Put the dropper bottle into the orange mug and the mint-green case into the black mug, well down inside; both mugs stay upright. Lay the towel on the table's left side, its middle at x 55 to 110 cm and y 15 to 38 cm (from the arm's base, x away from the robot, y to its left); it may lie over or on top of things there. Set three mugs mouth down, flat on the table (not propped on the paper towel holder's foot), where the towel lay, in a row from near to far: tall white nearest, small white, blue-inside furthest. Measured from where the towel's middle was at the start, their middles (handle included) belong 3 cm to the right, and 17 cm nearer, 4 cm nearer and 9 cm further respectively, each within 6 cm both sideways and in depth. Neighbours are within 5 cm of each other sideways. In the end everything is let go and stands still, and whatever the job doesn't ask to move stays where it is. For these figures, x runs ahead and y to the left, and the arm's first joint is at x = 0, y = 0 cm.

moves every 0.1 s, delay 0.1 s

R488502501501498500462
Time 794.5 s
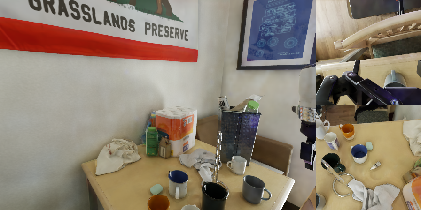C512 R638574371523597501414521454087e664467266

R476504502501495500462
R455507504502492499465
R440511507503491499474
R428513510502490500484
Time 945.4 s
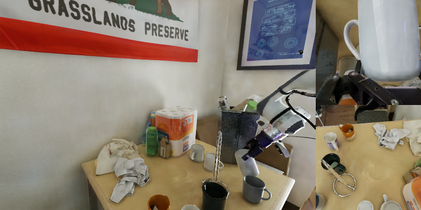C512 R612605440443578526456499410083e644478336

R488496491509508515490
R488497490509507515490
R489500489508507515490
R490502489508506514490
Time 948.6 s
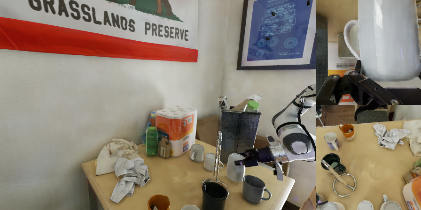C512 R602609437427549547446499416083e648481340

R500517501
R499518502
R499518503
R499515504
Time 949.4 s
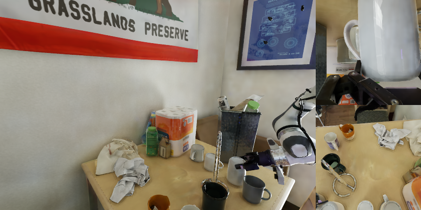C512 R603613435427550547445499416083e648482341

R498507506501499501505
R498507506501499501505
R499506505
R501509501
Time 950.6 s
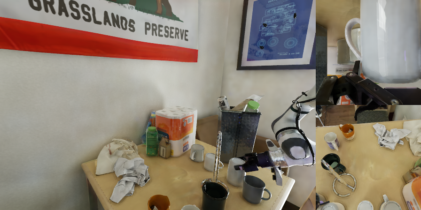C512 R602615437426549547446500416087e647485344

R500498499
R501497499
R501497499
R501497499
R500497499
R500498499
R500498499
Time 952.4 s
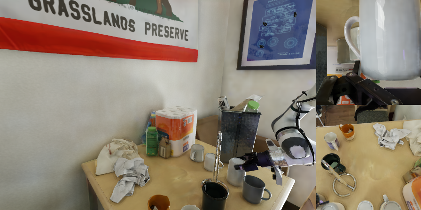C512 R602614437426548547446500416087e646483342

R519457488
R521450486
R520447486
R513452489
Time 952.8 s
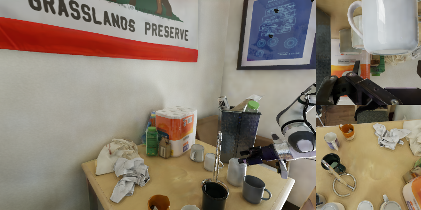C512 R606603435426548548445500416087e648478335

R505459493
R501475495
R500489496
R500500496498499498500
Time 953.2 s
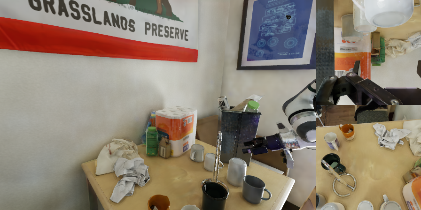C512 R608589434426547549445500417087e649472325

R500506496498498498500
R500505498
R499503500
R500502502
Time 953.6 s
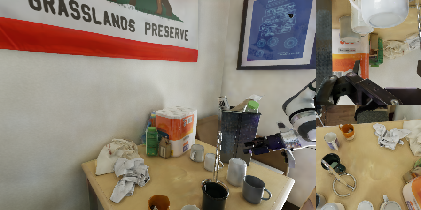C512 R608590433426549547446500416087e649471324

R500501503
R500500503
R501500504
R501500504
R501500504
R501501503
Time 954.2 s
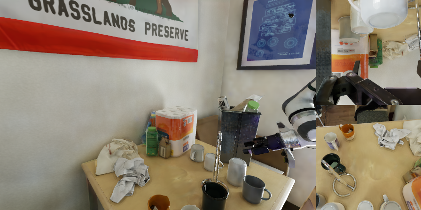C512 R608590433426549547446500416087e649471324

R501502502
R500502501
R500502501
hold
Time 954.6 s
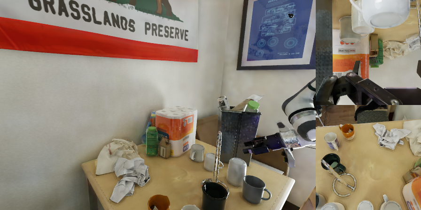C512 R608590433427549547446500416087e649471324

hold
hold
hold
hold
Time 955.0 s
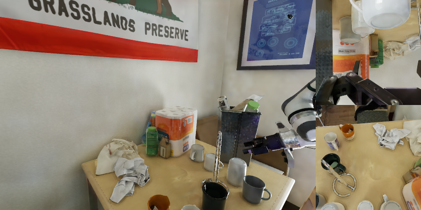C512 R608591433426549547446500416087e649472325

hold
hold
hold
hold
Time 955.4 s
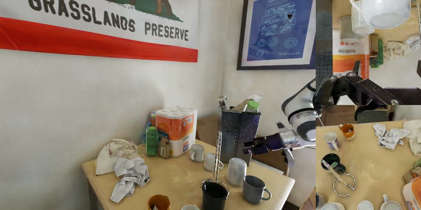C512 R608590433426549547446500416087e649472325

hold
hold
hold
hold
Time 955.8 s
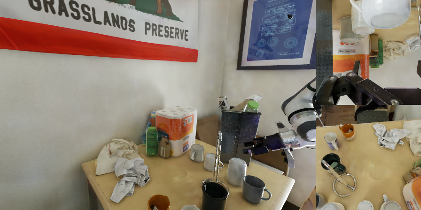C512 R608590433426549547446500416087e649472325

hold
hold
hold
hold
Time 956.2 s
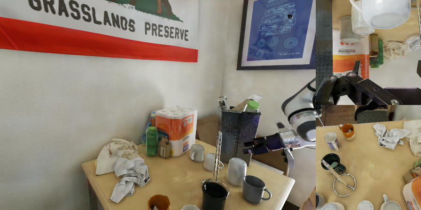C512 R608590433426549547446500416087e649472325

done
